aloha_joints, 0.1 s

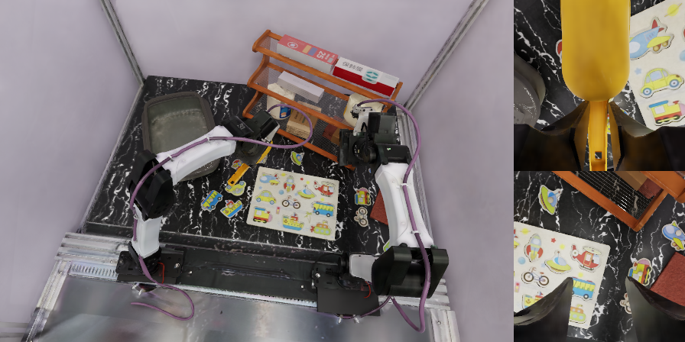R joints 0 73 68 -45 -6 -6, 320 -289 213, 63 11 -77, 15 -99 -2, 53. L joints -45 114 100 -55 -11 -10, 329 18 138, 41 -11 -91, -52 -84 -13, 21. Camera -165 -34 975, 48 3 -88, 6 -100 1
[-0.790, 1.992, 1.753, -0.958, -0.200, -0.166, 0.25, -0.001, 1.274, 1.179, -0.792, -0.109, -0.104, 0.62]

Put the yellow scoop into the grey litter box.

[-0.618, 1.855, 1.596, -0.750, -0.316, -0.192, 0.00, -0.001, 1.274, 1.179, -0.792, -0.109, -0.104, 0.61]
